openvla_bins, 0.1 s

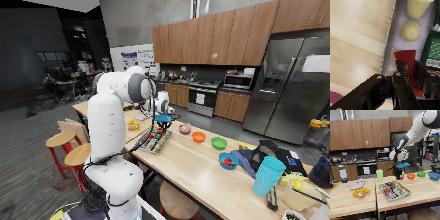R -3 174 979, 4 91 42, -97 -7 25, 22. Camera 701, -5 -90 -44

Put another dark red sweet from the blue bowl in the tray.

119 126 134 129 132 130 1
